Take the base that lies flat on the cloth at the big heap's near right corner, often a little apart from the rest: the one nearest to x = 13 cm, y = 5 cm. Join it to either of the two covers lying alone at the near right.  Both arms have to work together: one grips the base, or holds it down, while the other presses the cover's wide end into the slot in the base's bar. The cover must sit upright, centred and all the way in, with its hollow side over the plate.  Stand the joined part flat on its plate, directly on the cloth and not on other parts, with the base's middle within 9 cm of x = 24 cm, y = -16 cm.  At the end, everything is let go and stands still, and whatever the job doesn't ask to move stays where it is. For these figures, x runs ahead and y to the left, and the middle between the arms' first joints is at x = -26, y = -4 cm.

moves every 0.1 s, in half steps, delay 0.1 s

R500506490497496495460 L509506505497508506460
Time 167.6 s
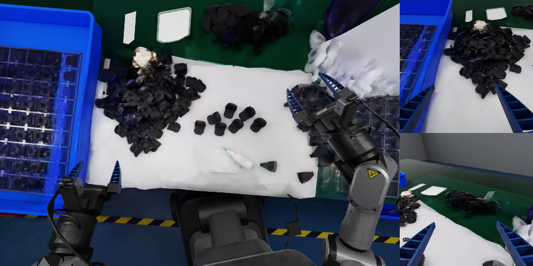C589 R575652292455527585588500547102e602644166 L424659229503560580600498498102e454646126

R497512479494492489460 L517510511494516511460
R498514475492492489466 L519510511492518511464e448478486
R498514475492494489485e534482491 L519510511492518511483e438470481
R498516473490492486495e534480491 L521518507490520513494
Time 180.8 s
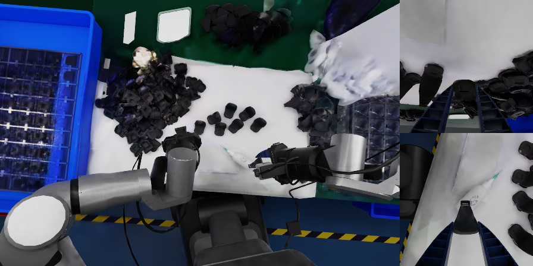C589 R551684228459591491478500598040e630577220 L483688254491592538402498480036e435590213

R478496511496490516490 L504492501508530501490
R476496513495490517490 L504490501508530501490e467510477
R474494510493490517490 L504490501508530499490e464512472
R476494513494490515490 L504492501507528497490
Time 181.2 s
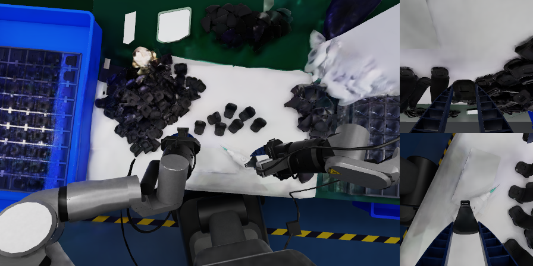C589 R545682229448584483469500595040e629579220 L485686253501590544400498506036e429590209

R476494511494490515490 L504490501506530499490
R468482513493490517490 L511480496508530499490
R459470514493490517490 L521468493509530497490e473494478
R448458521493488517490 L530458490509532497490e475492478
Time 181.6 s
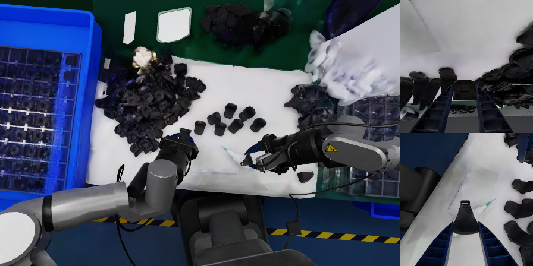C589 R539679231440576475461500592040e627584222 L487684252512588546404499528036e423589205

R440452521494488515490 L534454489507530495490
R435446527494488515490 L536452487507530495490
R434444524493488517490e466532527 L534448489509530497490
R433446526491488517490e462534527 L534450487509532497490
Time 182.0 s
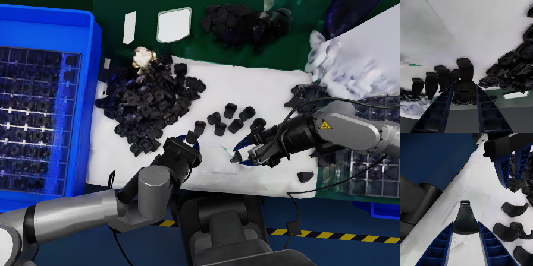C589 R528669235435567465453500588040e622588227 L494676249525585546413499549036e419585201

R434446522489488517490 L536450487507532495490e486476486
R436446525491488517490 L534452487507530495490e488478484
R436444525491488517490 L536450489507528495490
R436444525491490517490 L534450489507530495490
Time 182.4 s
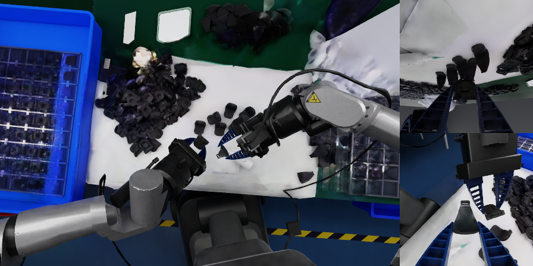C589 R515658239431556454445501584040e613594233 L501667245538582542427499568036e417579199

R434444524491490517490 L532450489507532495490
R459466514495494509490 L517468494505516497490
R485488506 L506486503e497500495
L502496502
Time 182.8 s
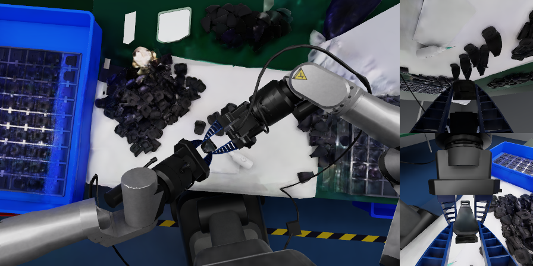C589 R506650242429548448441499581040e603596238 L506660242547580538439499579036e418573198

L502496502
L500494502
L499494504
L502496502
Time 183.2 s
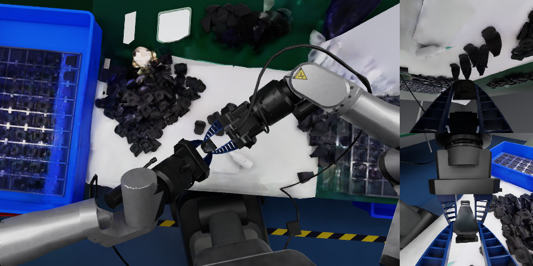C589 R506650242429548448441500581040e603596238 L506660242547580538438499579036e417574198

L502496502
hold
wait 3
R500508502500496500490
R498516502498494500490
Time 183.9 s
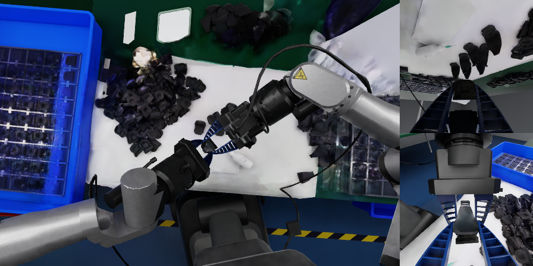C589 R506650242430548448440500580040e603597238 L506659243547580538438499579036e417574198

R499518504
R505518505
R508518503
R508520501
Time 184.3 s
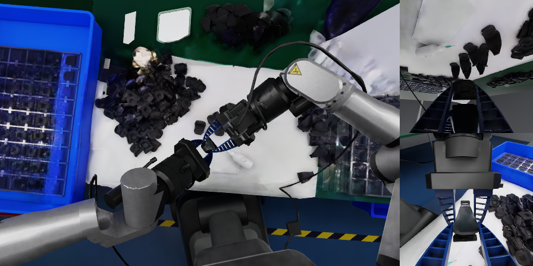C589 R505652243431547446439500579040e600598239 L506659243547580538438499579036e417574198

R506514501
R506514503
R508518503
R506518503
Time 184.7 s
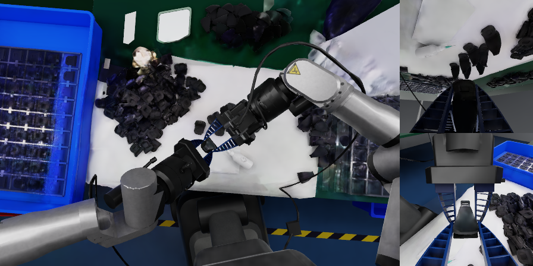C589 R506655243431547445438500579040e600599239 L506659243547580538438499579036e417574198

R504510501
R504510501
R504508501
R504508501
R504508501
R504510501
R504508501
R504508501
R502504500500500500514
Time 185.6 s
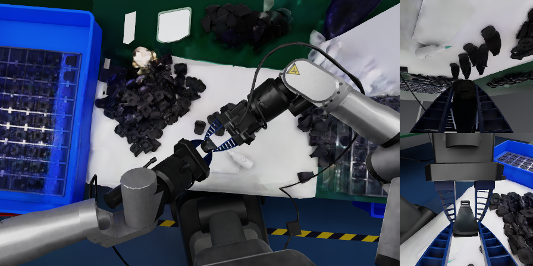C589 R506655243431547445438500579039e599600239 L506660243547580538438499579036e417574198

R500500500500500500513
R498498500510500487509
R498496498520500475500 L496504499
R496488497526496474500 L496504499
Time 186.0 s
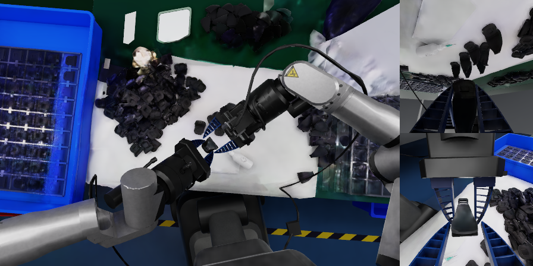C589 R507656244432551447439502579051e600598239 L507659243548579538439499579036e417574198

R499490496524496473500 L498504500
R499490496524496473500 L498504500
R498492498527496472500
R496490497527496472500
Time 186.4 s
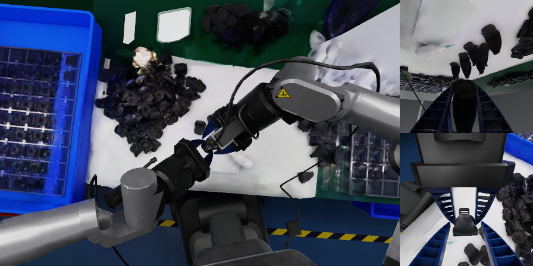C589 R506655243448575459439501579051e598585242 L507659243547579538439499579036e417574198

R497490495524496473500
R497492495515496484473
R499496496505496497473
R502502500500498500485
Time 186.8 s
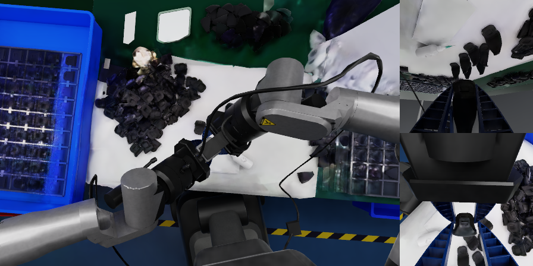C589 R506654243460586469438500578040e593577243 L507659242547580538439499579036e417574198

R502502500500500500490
R502500500500500498490
R502500500500500498490
hold
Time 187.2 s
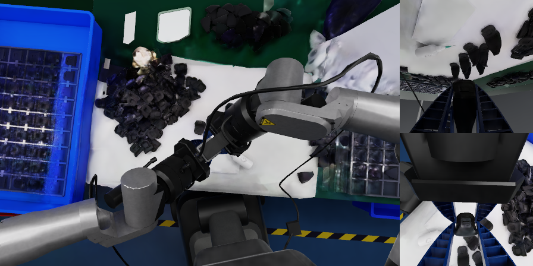C589 R506654243460586468437500578036e593577243 L506660243547580538438499579036e417574198

hold
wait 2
L500500500500500500520
L500500500500500500519
L500500500500500500513
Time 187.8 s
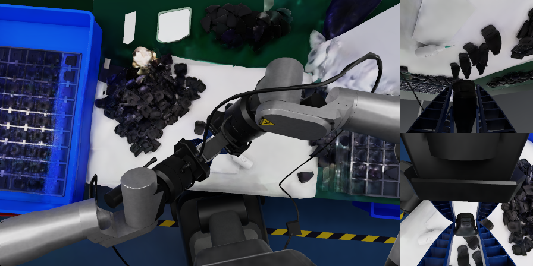C589 R506654243461586468437500578036e593577243 L506660243547580538438499579041e417574198

hold
hold
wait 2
L476474484
L452448468
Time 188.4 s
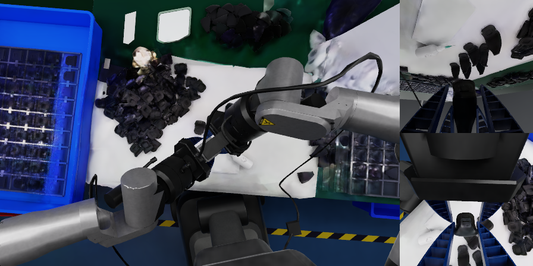C589 R506654243461587469437500578036e593577243 L506659242547580538439499579054e416572196

L437436478
L433438488
L460462500e474486445
L489484504e487510480
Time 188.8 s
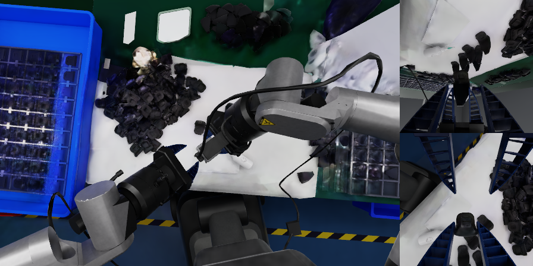C589 R506654243461586468437500578036e593577243 L494648237547580537439499579054e410563183

L502498500
hold
hold
hold
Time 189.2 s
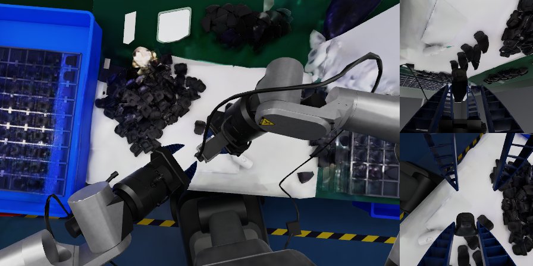C589 R506654243461586468437500578036e594577243 L493647238547580538439499579054e409564181

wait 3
R507508523501514506490
R513516545500530512490
R526522555498536512490
R526522553499534510490
R524524554499534510490
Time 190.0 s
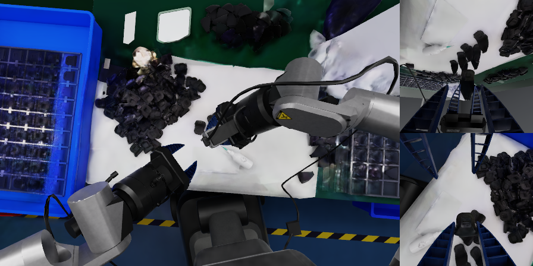C589 R508656252448583478454495589036e601578241 L493647238547580538439499579054e409564181

R524524554498534512490
R526524555498536512490
R526522555498536512490
R524522552499534510490
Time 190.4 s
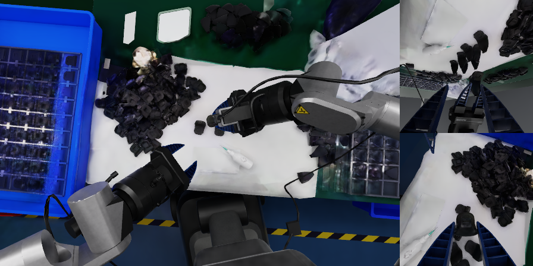C589 R512660264437577492479493597036e609581237 L493647238547580538439499579054e409564181

R524524552499534510490
R526524555500534510490e527526482
R528526555499536510490e525528482
R524524554498536514490
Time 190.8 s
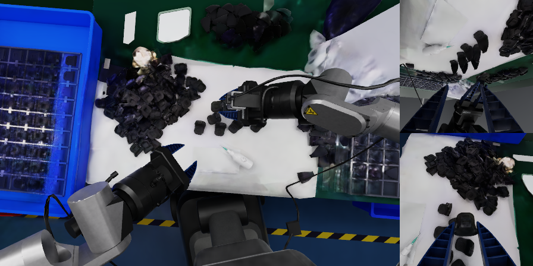C589 R516664276431572509504492600036e614585234 L493647238547580538439499579054e409564181

R524524554498534512490
R526524553499534510490
R526524553500534510490
R528532553499534510490
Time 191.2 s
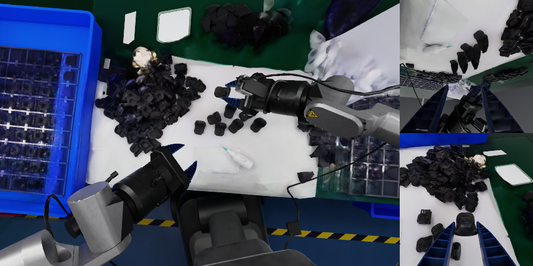C589 R519667288428564527531495595036e616588232 L493647238547580538439499579054e409564181

R526538553499534510490
R518554543499526508490
R511564532499516504490
R510566526497514504490
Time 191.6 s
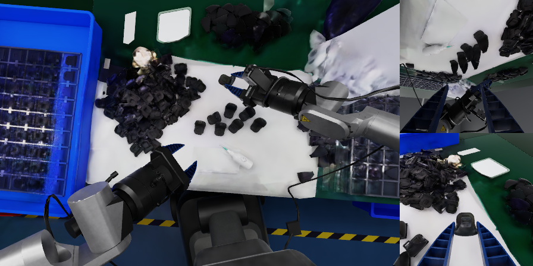C589 R523674299431559542550498586036e614592233 L493647238547580538439499579054e409564181

R506560515500508502490
R503552509
R502546502
R504536503
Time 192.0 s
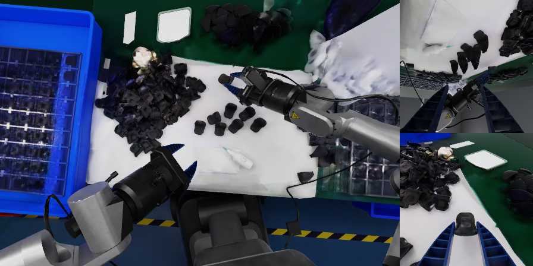C589 R524684302432558545554498584036e612603231 L493647238547580538439499579054e409564181

R502530502
R502524502
R502520500
R502518498
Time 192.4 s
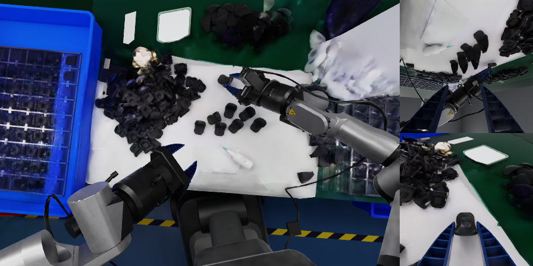C589 R524690303432558545554498584036e610611229 L493647238547580538439499579054e409564181

R502518498
R502518498
R502518498
R503514496
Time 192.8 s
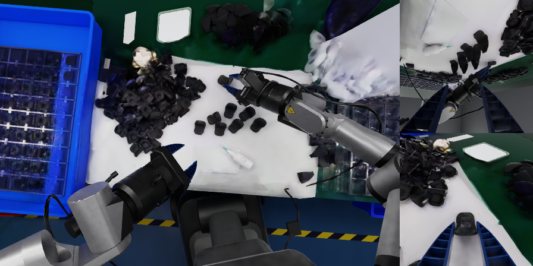C589 R524693303432558545554498584036e609614228 L493647238547580538439499579054e409564181

R501508496
R500504498
R500504498
R502504498
R502504498
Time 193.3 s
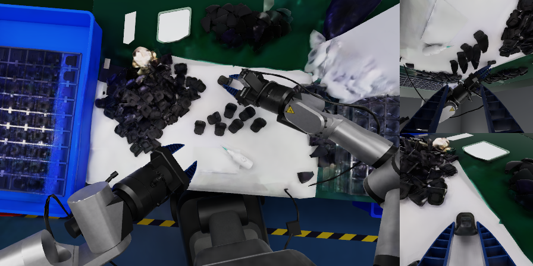C589 R524693303432558545555499584036e608615227 L493647238547580538439499579054e409564181

R503504496
R501504496
hold
hold
